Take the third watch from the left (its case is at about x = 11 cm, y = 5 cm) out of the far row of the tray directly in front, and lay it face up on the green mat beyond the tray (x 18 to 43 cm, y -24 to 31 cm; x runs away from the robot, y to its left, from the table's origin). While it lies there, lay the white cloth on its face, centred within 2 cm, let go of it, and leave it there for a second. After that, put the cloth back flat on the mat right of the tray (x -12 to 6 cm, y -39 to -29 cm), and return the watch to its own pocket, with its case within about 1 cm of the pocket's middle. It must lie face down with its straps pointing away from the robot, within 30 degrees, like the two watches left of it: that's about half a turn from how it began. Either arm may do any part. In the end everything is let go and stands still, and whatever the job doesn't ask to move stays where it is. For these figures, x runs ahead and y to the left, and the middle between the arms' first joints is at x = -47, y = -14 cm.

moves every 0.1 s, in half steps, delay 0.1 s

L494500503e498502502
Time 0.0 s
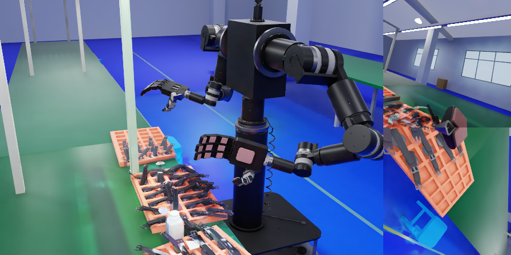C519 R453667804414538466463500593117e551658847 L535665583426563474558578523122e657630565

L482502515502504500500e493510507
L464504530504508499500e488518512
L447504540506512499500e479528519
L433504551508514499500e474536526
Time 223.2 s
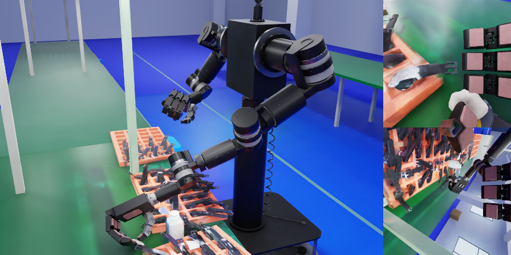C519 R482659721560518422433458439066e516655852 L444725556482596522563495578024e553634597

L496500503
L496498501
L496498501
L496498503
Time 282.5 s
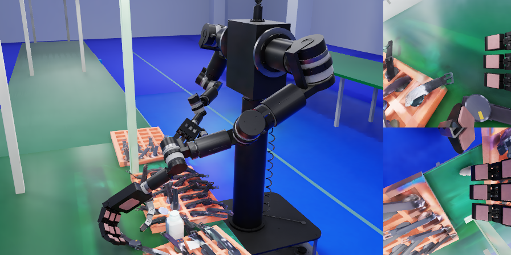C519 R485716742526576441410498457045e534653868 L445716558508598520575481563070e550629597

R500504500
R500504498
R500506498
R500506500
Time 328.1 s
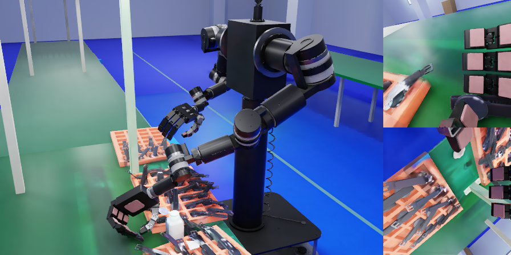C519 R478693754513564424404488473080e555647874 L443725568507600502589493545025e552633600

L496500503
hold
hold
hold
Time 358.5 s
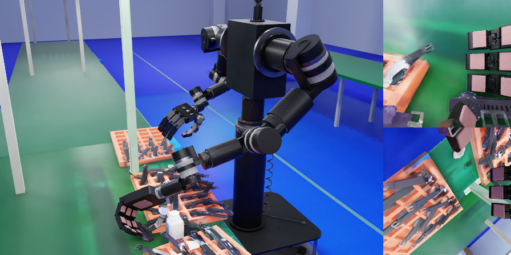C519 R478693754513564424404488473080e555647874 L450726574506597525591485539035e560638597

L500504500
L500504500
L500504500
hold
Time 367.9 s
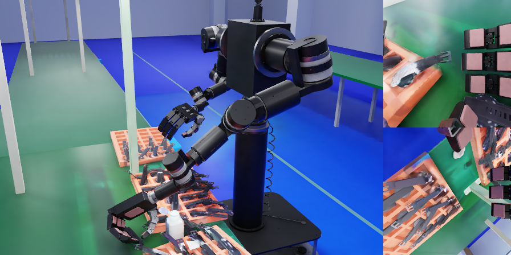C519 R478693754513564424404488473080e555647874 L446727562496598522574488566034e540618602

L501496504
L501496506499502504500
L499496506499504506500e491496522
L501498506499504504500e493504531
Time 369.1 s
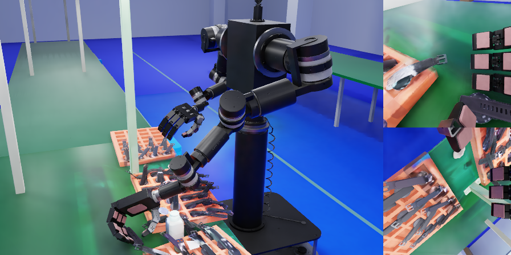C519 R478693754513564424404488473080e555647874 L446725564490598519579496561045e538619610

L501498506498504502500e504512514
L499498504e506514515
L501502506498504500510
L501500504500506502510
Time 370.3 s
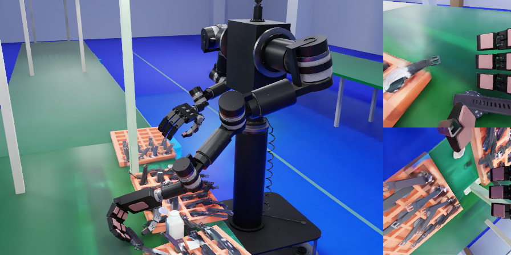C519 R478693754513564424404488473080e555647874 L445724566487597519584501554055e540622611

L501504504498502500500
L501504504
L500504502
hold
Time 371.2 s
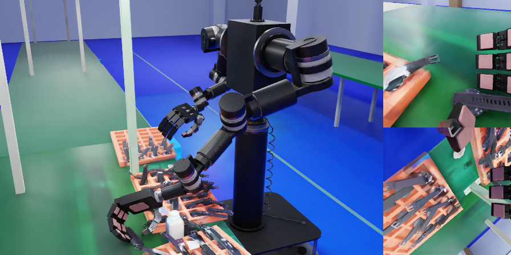C519 R478693754513564424404488473080e555647874 L445725567487597518585501553055e541623610

L500500498
L497502496
hold
L500502498
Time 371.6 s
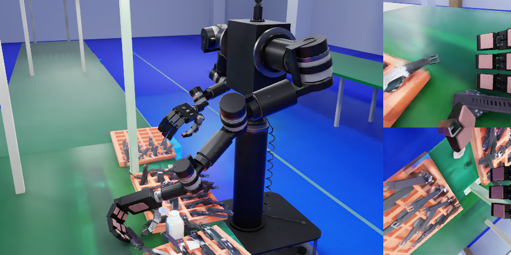C519 R478693754513564424404488473080e555647874 L444725567487597518585501553055e541623610

L500504498
L500504498
L500504500
L500504500
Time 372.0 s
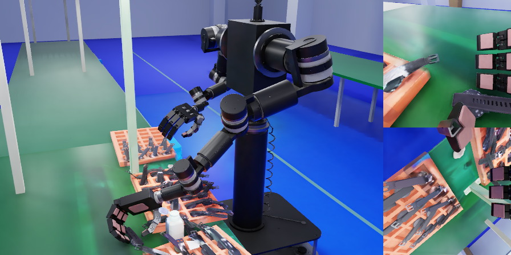C519 R478693754513564424404488473080e555647874 L444726566487597518585501553055e542624609

L500504500
hold
hold
hold
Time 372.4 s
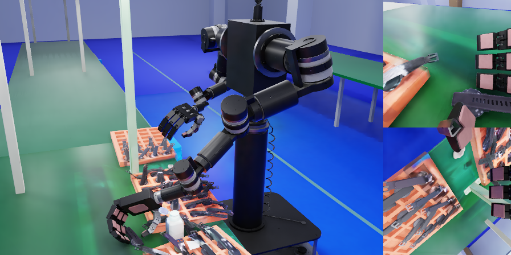C519 R478693754513564424404488473080e555647874 L444726566487597518585501553055e542625608

hold
L500502498
L499504496
L499504496
hold
L500502498
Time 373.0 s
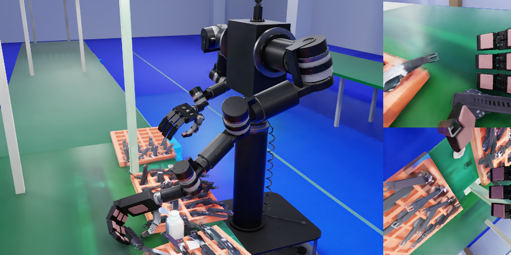C519 R478693754513564424404488473080e555647874 L444727566487597518585501553055e543626606

L500504500
hold
L500500500
hold
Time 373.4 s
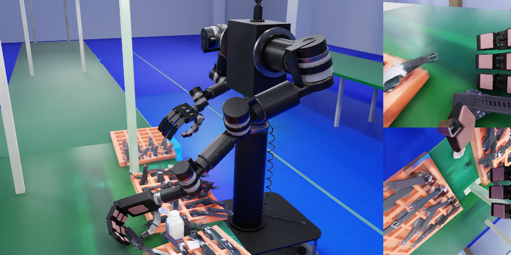C519 R478693754513564424404488473080e555647874 L444727566487598518585501553055e544626606

L498498500
hold
hold
hold
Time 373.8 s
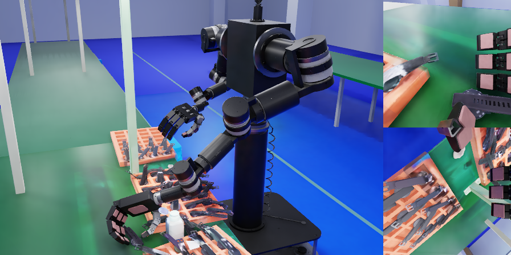C519 R478693754513564424404488473080e555647874 L444727566487597518585501553055e544626606

hold
L500500498
L500502498
L500504500
L500504500
L500500500
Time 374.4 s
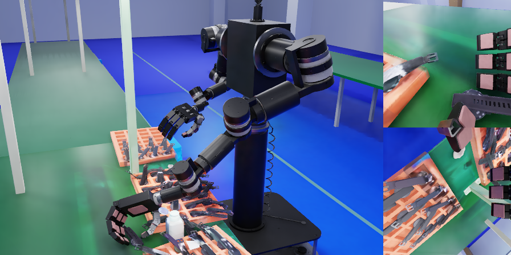C519 R478693754513564424404488473080e555647874 L444727566487598518585501553055e544626605

hold
L498498500
hold
hold
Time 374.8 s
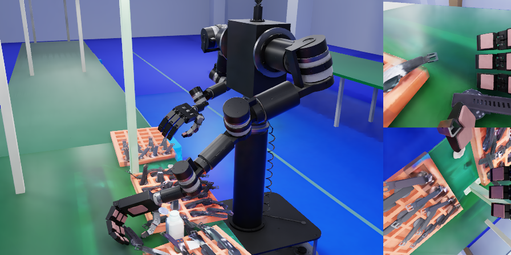C519 R478693754513564424404488473080e555647874 L444727566487597518585501553055e544627605

hold
L500502498
L500504500
L502504500
hold
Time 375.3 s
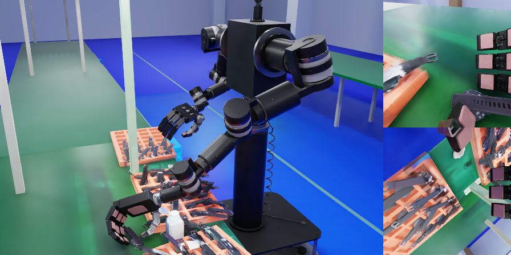C519 R478693754513564424404488473080e555647874 L443727566487598518585501553055e545627605

L500500500
hold
hold
hold
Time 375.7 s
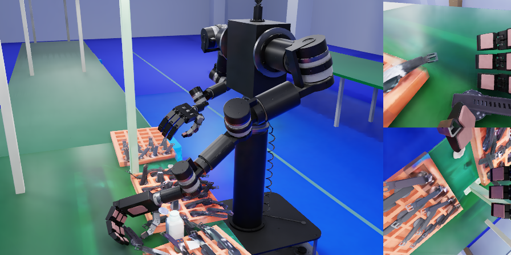C519 R478693754513564424404488473080e555647874 L443727565487598518585501553055e545627605

L500500500500500500495
L500500500500500500495
hold
hold
hold
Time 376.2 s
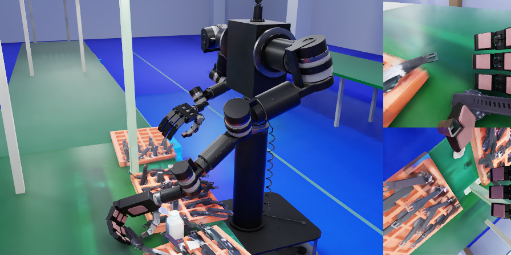C519 R478693754513564424404488473080e555647874 L443727566487597518585501553050e545627605

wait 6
L500502500
hold
L502502500
L500504500
hold
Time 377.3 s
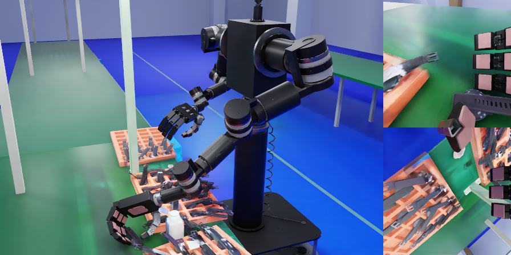C519 R478693754513564424404488473080e555647874 L443728566487597518585501553050e545627604

L502504500
hold
L500500500
hold
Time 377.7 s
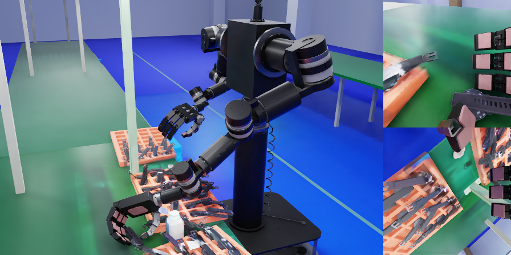C519 R478693754513564424404488473080e555647874 L444728565487598518585501553050e546628603

hold
hold
L500500500500500500494
L500500500500500500494
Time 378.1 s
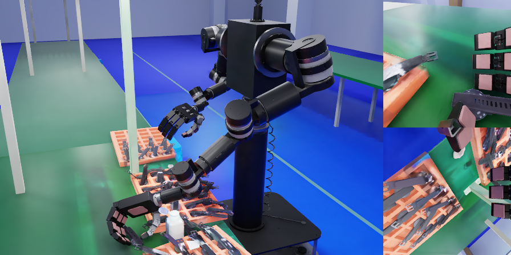C519 R478693754513564424404488473080e555647874 L444728565487598518585501553043e546628604

hold
L500500500
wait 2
L500500500500500500494
L500500500500500500494
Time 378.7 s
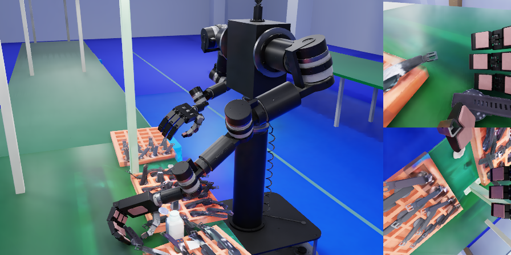C519 R478693754513564424404488473080e555647874 L443728566487597518585501553037e545628604

hold
L502496502
L502496502
Le505504495
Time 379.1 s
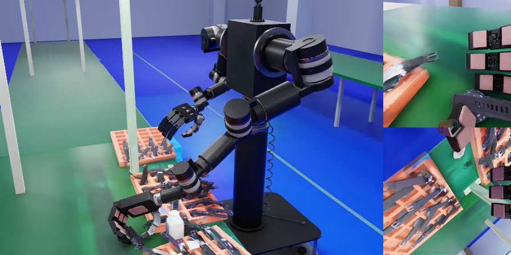C519 R478693754513564424404488473080e555647874 L444727566487598518585501553037e544627605

L498496500e496496501
L498494500e492490503
L498492500
L498492500
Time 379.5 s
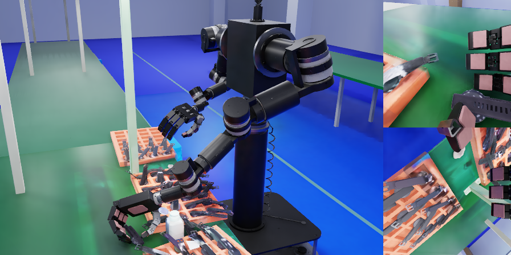C519 R478693754513564424404488473080e555647874 L444726566487598518585501553037e543626606

L498494500
hold
hold
hold
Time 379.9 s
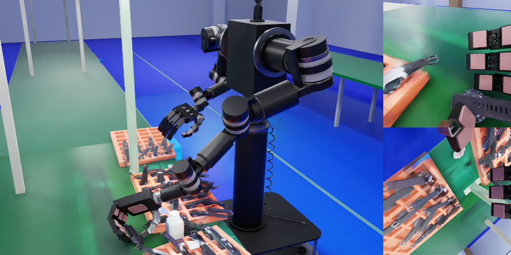C519 R478693754513564424404488473080e555647874 L444726566487598518585501553037e542625607

hold
hold
hold
hold
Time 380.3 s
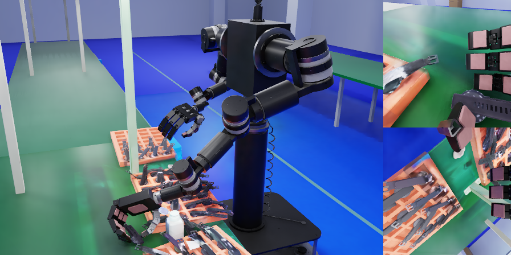C519 R478693754513564424404488473080e555647874 L444726566487598518585501553037e542625607

hold
hold
hold
hold
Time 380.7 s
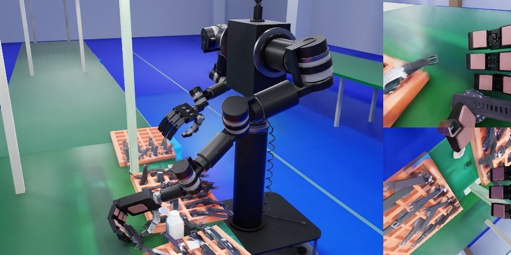C519 R478693754513564424404488473080e555647874 L444726566487598518585501553037e542625607

hold
hold
hold
hold
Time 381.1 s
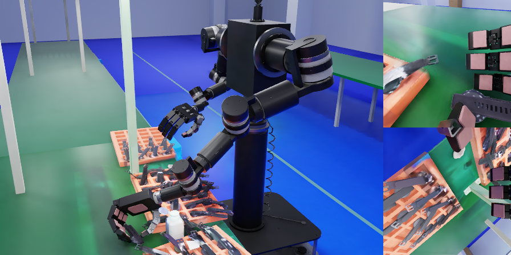C519 R478693754513564424404488473080e555647874 L444726566487598518585501553037e542625607

hold
hold
hold
hold
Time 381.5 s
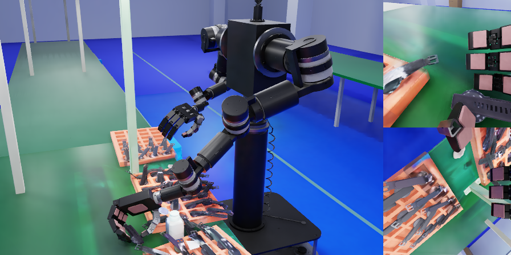C519 R478693754513564424404488473080e555647874 L444726566487598518585501553037e542625607

hold
hold
hold
hold
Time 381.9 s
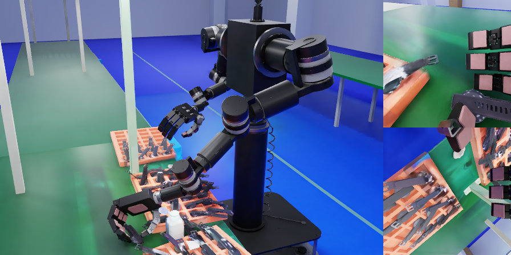C519 R478693754513564424404488473080e555647874 L444726566487598518585501553037e542624607

L493490497
L489482496
L481470493
L477464493
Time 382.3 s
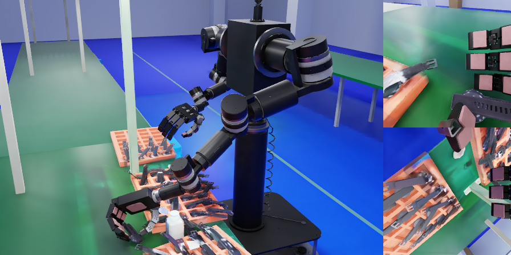C519 R478693754513564424404488473080e555647874 L441722565487597518585501553037e540622607

L471454492
L468450491
L466446489
L464444489
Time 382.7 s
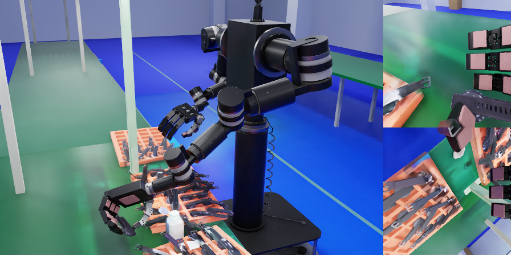C519 R478693754513564424404488473080e555647874 L435712563487597519585501553037e536616608

L464444489
L464444489
L479468493e488474490
L493490497e495486491
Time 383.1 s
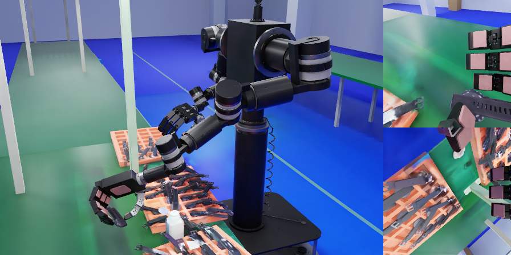C519 R478693754513564424404488473080e555647874 L429702561488598518585501552037e533611607

hold
hold
hold
L500502500e500502500
L498504502500498500500e502504502
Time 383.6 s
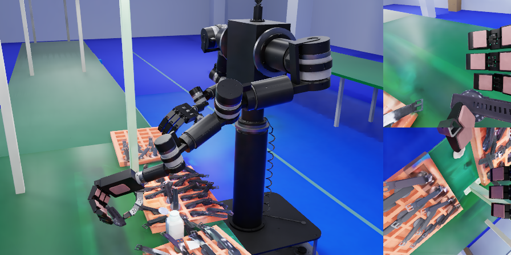C519 R478693754513564424404488473080e555647874 L428702561487597518585501553037e533610607

L495508507498494500500e505510505
L490512514498492500500e507514507
L489516520498492500500e509520507
L489516524498490500500e512524510
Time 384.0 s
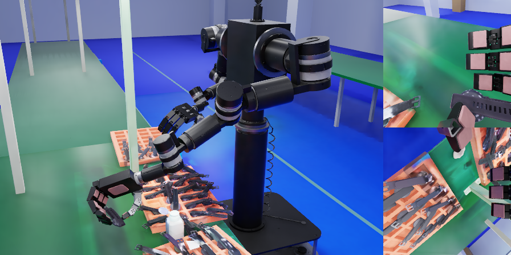C519 R478693754513564424404488473080e555647874 L427704563486598516582502558037e534613608

L490518530498486502500e512526512
L489518536498486502500e516528514
L492516544501484504500e518532513
L495514549497484507500e519530517
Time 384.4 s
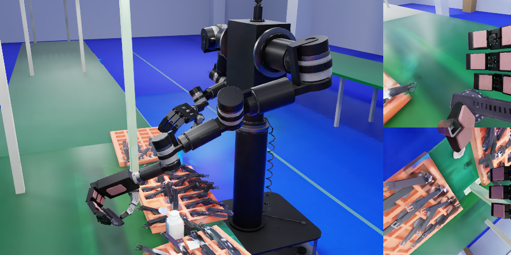C519 R478693754513564424404488473080e555647874 L424707570482598512574505567037e538619610

L501514559503480508500e523534517
L505512562505480507500e525536518
L510506565503480508500e522532523
L517502570503480510500e525532520
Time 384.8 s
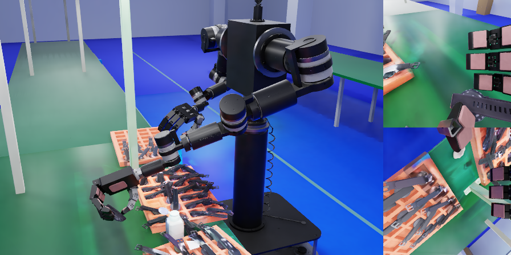C519 R478693754513564424404488473080e555647874 L425709582474596511562507578037e543626614

L523502575508478511500e527534520
L531500574510478511500e525530520
L536498576510480511500e527530518
L543498572512478510500e525526518
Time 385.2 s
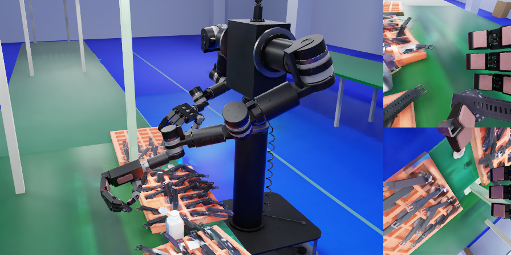C519 R478693754513564424404488473080e555647874 L432709598464593512547506588037e548632618

L543494572512480510500e525524520
L547496568514480510500e523522521
L548494564511480508500e523520519
L547494558511482506500e521518517
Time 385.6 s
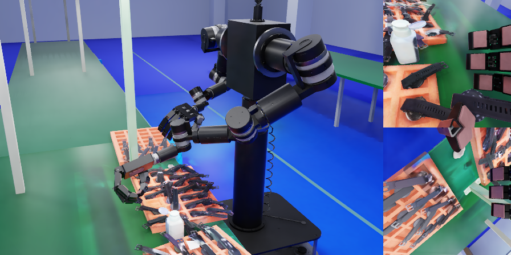C519 R478693754513564424404488473080e555647874 L440707610456589514533502594037e553637622

L544494550511486506500e520518513
L541496542511486506500e520516509
L533498531509490505500e513510508
L524496525505494503500e509508507
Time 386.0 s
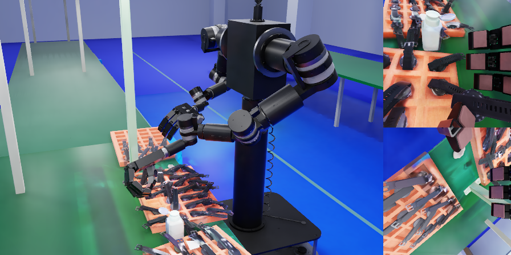C519 R478693754513564424404488473080e555647874 L450706621450585516522495597037e557640624

L514498514502496502500e505502505
L505500507e501500504
hold
hold
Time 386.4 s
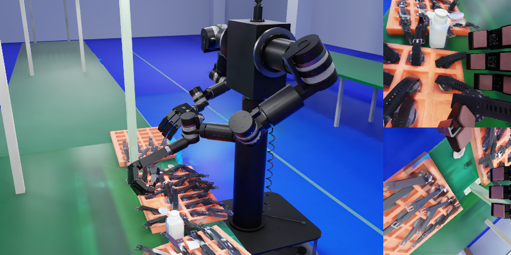C519 R478693754513564424404488473080e555647874 L452706622449585516520494598037e558641625

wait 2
L505510503500498500500
L509518509
L512518510502498500500
L511516508e514506528
L509514505500498498500e515506530
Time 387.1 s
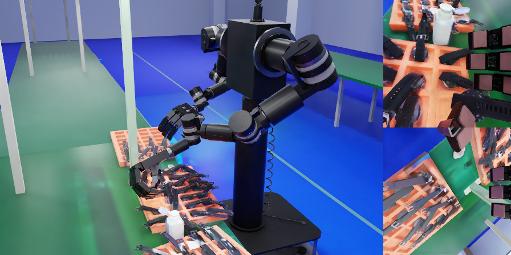C519 R478693754513564424404488473080e555647874 L453709624448584515519494598037e559641628

L511516506
L507512507500498500500
L507512505
L507510505
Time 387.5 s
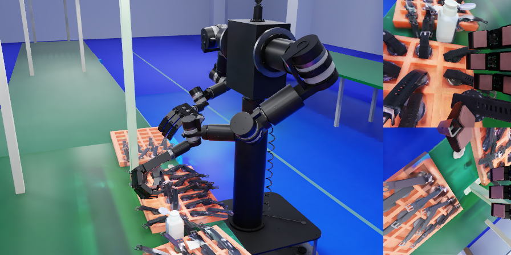C519 R478693754513564424404488473080e555647874 L455712625449585515517493598037e560642632

L507510503500498500500
L505510503
L503506504
L503506504
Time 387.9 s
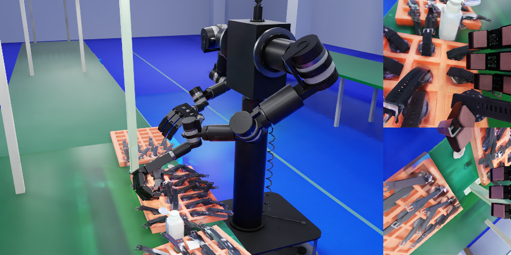C519 R478693754513564424404488473080e555647874 L456714626449585514516493598037e561642635

L504506501e507500517
L502506502e507500517
L504508501
L500504500
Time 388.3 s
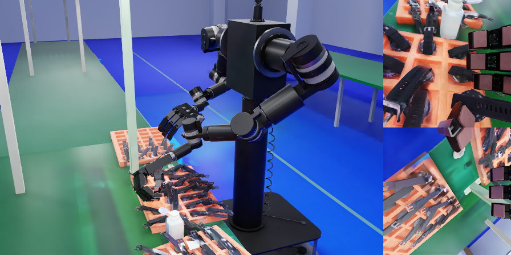C519 R478693754513564424404488473080e555647874 L457715626449585514516493598037e561642636

L500506500
L500504500
L500504500
L500504502
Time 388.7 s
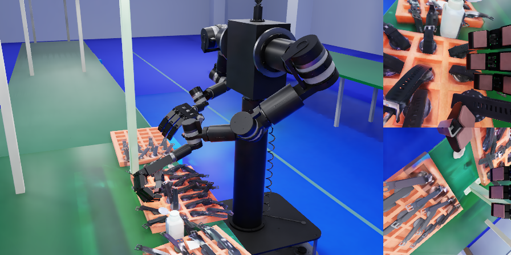C519 R478693754513564424404488473080e555647874 L457716626449585514516493598037e561642637

L500504502
L500504500
L500504500
L500504500
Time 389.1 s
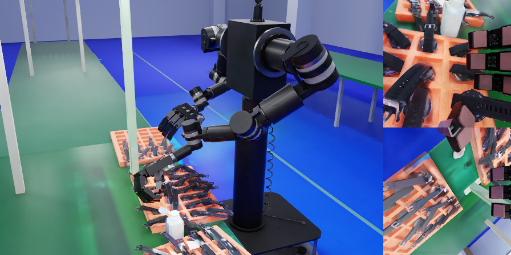C519 R478693754513564424404488473080e555647874 L457717627449585514516493598037e561641638

L500504500
L502504500
hold
hold
